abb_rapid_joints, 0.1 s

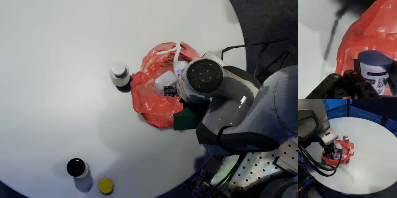R joints -28 4 10 -159 -27 168 61, 396 -113 69, 12 -14 -98, 79 61 1, 43. Camera 314 199 1184, 14 -21 -97, -83 -56 0
MoveAbsJ [-27.6,3.7,9.8,-159.4,-26.7,168.3,61.4], vmax, fine, tool0;
g_MoveTo 42.6;

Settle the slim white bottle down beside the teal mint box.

MoveAbsJ [-26.6,2.1,10.8,-160.6,-23.8,166.3,64.4], vmax, fine, tool0;
g_MoveTo 3.4;
